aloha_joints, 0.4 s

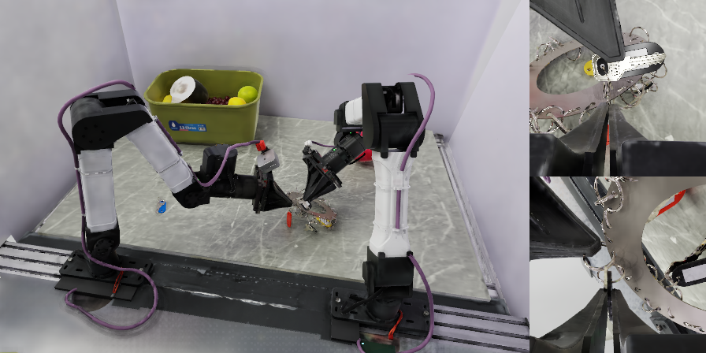R joints 12 119 83 -81 -51 -24, 231 -128 103, -46 69 -56, 17 -55 -82, 4. L joints -55 101 32 57 17 3, 211 -82 98, 29 -94 -19, -95 -30 1, 2. Camera -452 -143 705, 77 14 -62, 17 -98 0
[-0.962, 1.768, 0.561, 0.996, 0.298, 0.059, 0.03, 0.218, 2.084, 1.444, -1.407, -0.893, -0.425, 0.04]

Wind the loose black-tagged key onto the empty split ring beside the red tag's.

[-0.959, 1.770, 0.560, 0.980, 0.312, 0.059, 0.00, 0.222, 2.087, 1.450, -1.391, -0.888, -0.422, 0.00]
